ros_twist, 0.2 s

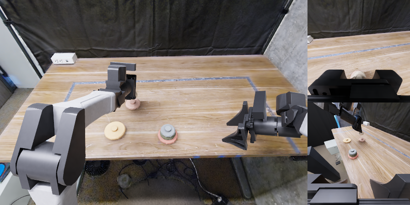R 327 -223 121, 44 76 -48, 87 -50 0, 74. L 558 140 111, 86 -17 -49, -19 -98 0, 23. Camera 15 49 626, 68 -2 -73, -4 -100 -1

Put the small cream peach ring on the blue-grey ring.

right_twist: {linear: {x: 0.000, y: 0.000, z: 0.000}, angular: {x: 0.00, y: 0.00, z: 0.00}}
right_gripper: {position: 0.074}
left_twist: {linear: {x: -0.108, y: -0.068, z: 0.010}, angular: {x: 0.00, y: 0.03, z: -0.19}}
left_gripper: {position: 0.000}
